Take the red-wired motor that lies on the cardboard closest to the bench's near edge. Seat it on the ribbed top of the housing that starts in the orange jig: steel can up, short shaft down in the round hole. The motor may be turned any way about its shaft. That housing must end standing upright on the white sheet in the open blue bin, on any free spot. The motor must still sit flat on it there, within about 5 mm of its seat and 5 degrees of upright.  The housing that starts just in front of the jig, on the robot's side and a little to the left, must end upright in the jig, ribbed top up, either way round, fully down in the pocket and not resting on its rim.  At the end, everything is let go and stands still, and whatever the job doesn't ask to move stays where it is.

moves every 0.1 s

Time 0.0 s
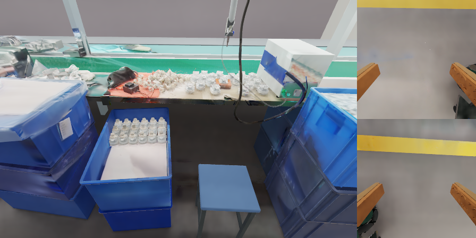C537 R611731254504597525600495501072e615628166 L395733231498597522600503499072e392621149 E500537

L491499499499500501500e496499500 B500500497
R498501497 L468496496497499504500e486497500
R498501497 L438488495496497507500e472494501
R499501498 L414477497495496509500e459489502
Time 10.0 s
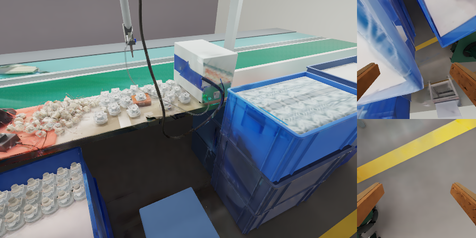C537 R607731260504597525600495500072e610629171 L304581291499595470600499492072e318541242 E500537

B518507483
B518507483
B518507482
B518507482
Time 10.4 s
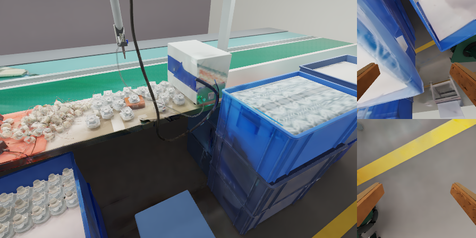C536 R609731257504597525600495501072e613628168 L307581285499595470600499493072e320541237 E500537

B518507482
B518507482
B518507482
B518507482
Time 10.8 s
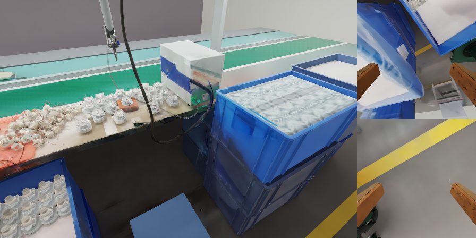C537 R609732255505597525600495499072e611630166 L307582289499595470600499491072e320542240 E500537

B518507482
B518507482
B518507482
B518506482
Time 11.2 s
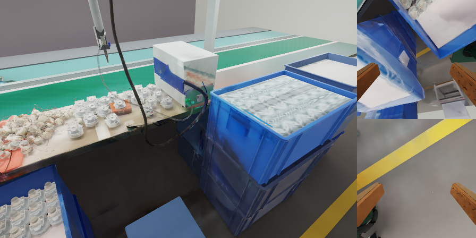C537 R608731255505597525600495500072e611628166 L306581287499595470600499492072e319540239 E500537

B518506482
B518506483
B518507482
B519507482
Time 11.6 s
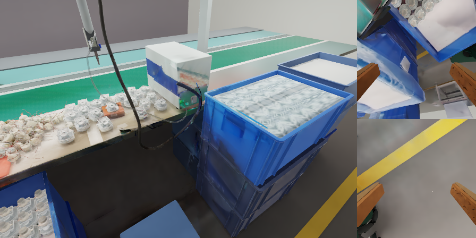C537 R604734253505597525600495500072e607631165 L303584286499595470600499492072e316543238 E500537

B519507482
B519507482
B518507482
B518507482
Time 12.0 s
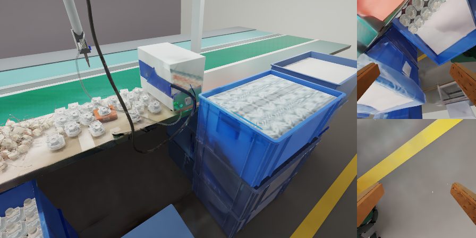C537 R610732255504597525600495501072e613629167 L308582286499595470600499492072e321541238 E500537

B518507482
B518507483
B518507483
B518507482
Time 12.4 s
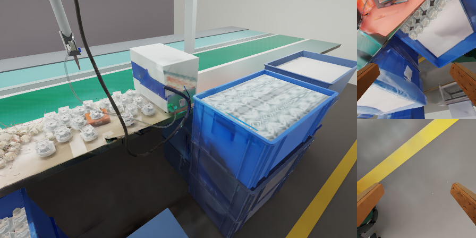C536 R608733253504597525600495500072e611630164 L306583285499595470600499492072e319543236 E500537

B518507482
B518507482
B518507482
B518507482
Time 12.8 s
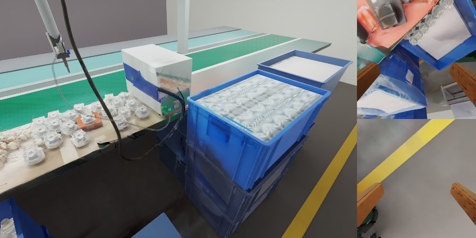C538 R610733256504597525600495501072e614630167 L308583284499595470600499493072e322543236 E500537

B518507482
B518507482
B518507482
B518507483
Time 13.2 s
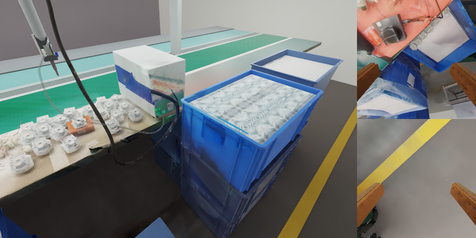C537 R611730256504597525600495500072e614628167 L309580287499595470600499492072e322540239 E500537

B519507483
B519507483
B519507482
B514505487
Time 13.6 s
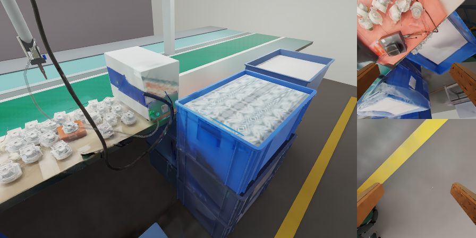C537 R607732256504597525600495500072e610629167 L306582288499595470600499492072e319541239 E500537

B509503492
hold
hold
hold
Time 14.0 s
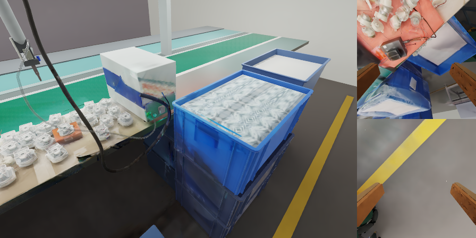C537 R607732255504597525600495500072e610629167 L305582286499595470600499492072e319541238 E503539

hold
E763607
E763607
E717561
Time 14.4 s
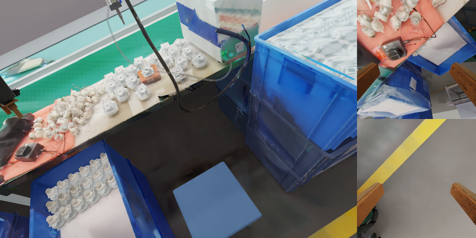C551 R609726220512597522595495471072e586624134 L330576340490595472593499463072e329536289 E523555

E647514
E576501
E519501
hold
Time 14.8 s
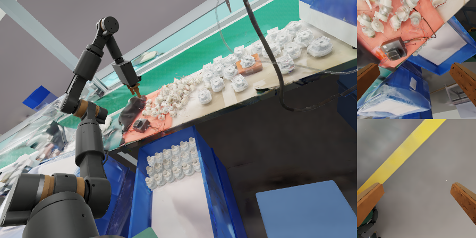C538 R587731172521597514571495429072e526628107 L396581408478595480565499424072e371540364 E553558

hold
L502502500e500502500
L506508500502501501500e502508501
L512516501504501502500e503517502
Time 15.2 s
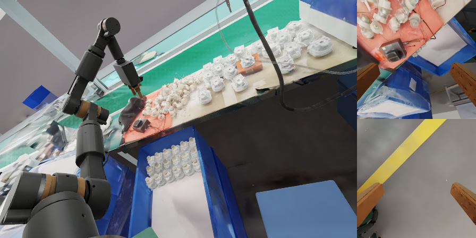C538 R587731172521597514571495429072e526628107 L397582408478596480565499424072e371542364 E553558

L516523500504501502500e506524503
L518529497504500501500e506529502
L518532495504499500500e504532500
L515534493503498500500e502533498
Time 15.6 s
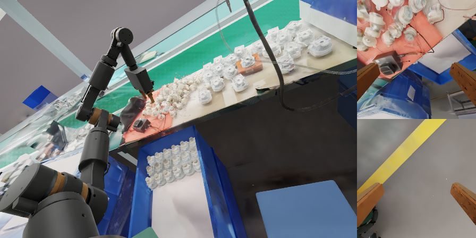C538 R587730171521597514571495429072e526628107 L405595407477597488566506425072e373555365 E553558

L510531492502497499500e500531496
L507524493e499524496
L504515495500499499500e499515497
L501506498e499506498
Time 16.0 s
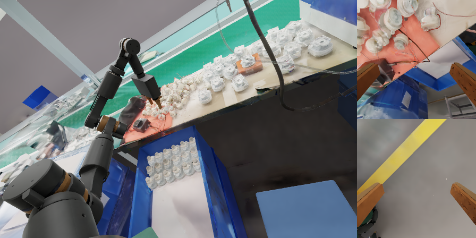C538 R587730171521597514571495429072e526628107 L408603405479597489568506427072e373564364 E553558

hold
hold
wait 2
L504503500501500499500e500504499
L511512501504499496500e500515497
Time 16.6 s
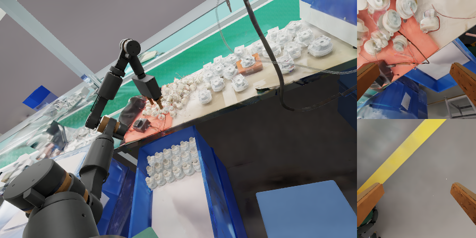C538 R587730171521597514571495429072e526628107 L410604405481598490568506427072e373566363 E553558

L518523501505497492500e498527493
L520529499505495489500e496534489
L515530497505494489500e493537485
L509526496504493491500e493532485
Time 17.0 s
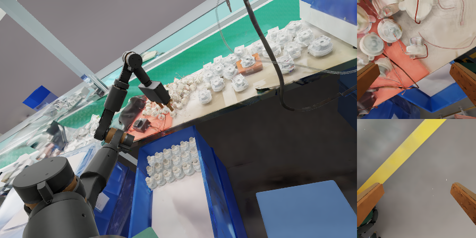C538 R587730171521597514571495429072e526628107 L417615405497600498575501434072e371578359 E553558

L504517497502495494500e494521489
L500507497e497508495
L500502499
hold
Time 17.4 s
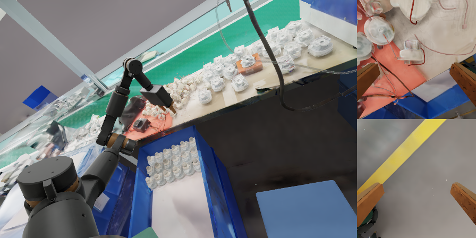C538 R587730171521597514571495429072e526628107 L417618404500600499577499436072e370583356 E553558

hold
hold
L499502502500500500474
L499503504500500500474
L500507503500500500483
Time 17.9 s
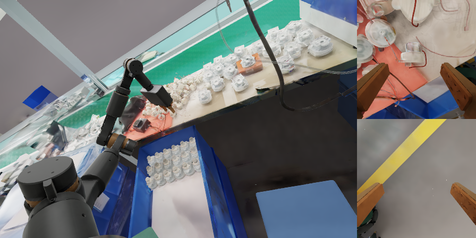C538 R587730171521597514571495429072e526628107 L418619405501600500577499436051e370583356 E553558

L500510502500499500494
L499510501
L499510500
L500511500
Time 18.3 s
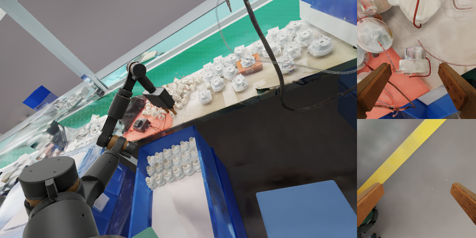C538 R587730171521597514571495429072e526628107 L418624406501600500577499436047e369585355 E553558

L500510501
L500508501
L500507500
L500503499500499500475
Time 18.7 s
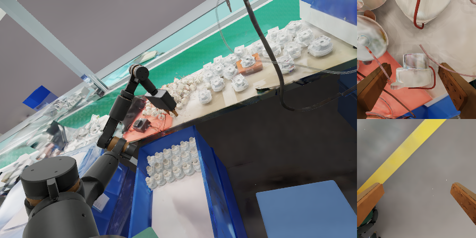C538 R587730171521597514571495429072e526628107 L418627406501600499577499437043e369586355 E553558

L500501500500499500475
L500500500500500500484
L500500500500500500492
L500500500500500500492
L500500500500500500492
L500497500
L500495500
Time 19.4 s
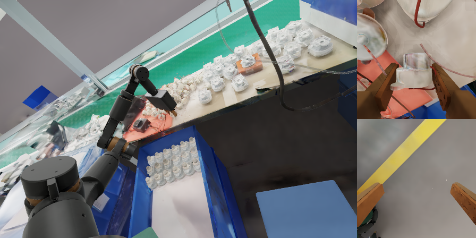C538 R587730171521597514571495429072e526628107 L417627406500600499578499437031e369586355 E553558

L505495498500503499490
L508495494500506499490
L509496493500507500490
L510498494500507500490
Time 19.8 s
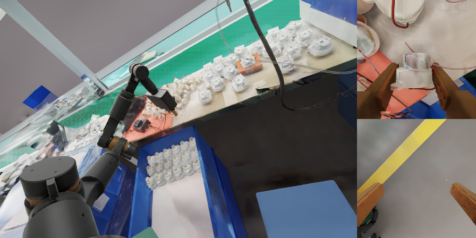C538 R587730171521597514571495429072e526628107 L420625404501600499573499431031e370586355 E553558

L510499494500507500490
L509500493500507500490
L509500493500506500490
L509500494500506500490
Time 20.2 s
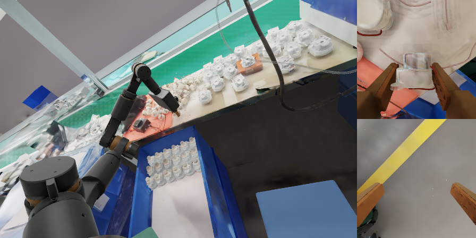C538 R587730171521597514571495429072e526628107 L424625401500600499565499424031e372586355 E553558

L506500496500504500490
L505501496500503500490
L506502496500504500490
L506502496500504500490
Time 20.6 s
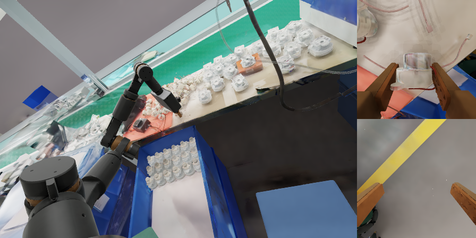C538 R587730171521597514571495429072e526628107 L426626399500600499561499421031e373587355 E553558

L504503498
L501504500
L500503500
hold
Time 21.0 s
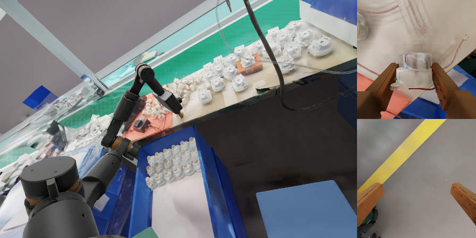C538 R587730171521597514571495429072e526628107 L427627399500600499560499420031e373587355 E553558

L500500500500501500516
L500500500500501500516
L500499500500500500510
hold
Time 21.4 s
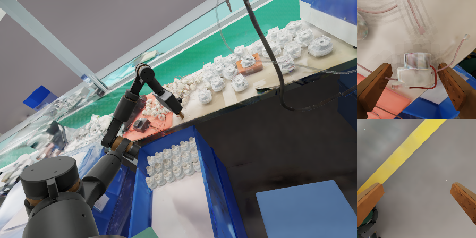C538 R587730171521597514571495429072e526628107 L427627399500600499559499419046e374587356 E553558

L501497500496500506500
L500495500491500512500
L503493502491500512500
L504492502491500513500
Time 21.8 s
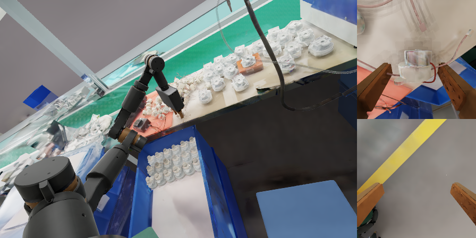C538 R587730171521597514571495429072e526628107 L427626398486598489559499419046e383585360 E553558

L504492501490500513500
L504492501490501512500
L503493501490501513500
L502494501491500513500
